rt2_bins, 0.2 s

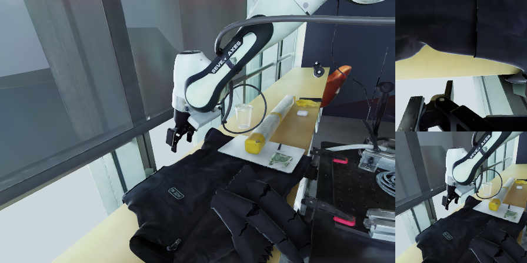R 782 96 92, 24 0 -97, 2 100 1, 89. Camera 341 578 444, 54 -73 -41, -82 -56 -9

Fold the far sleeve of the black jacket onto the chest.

0 131 125 125 128 125 128 1
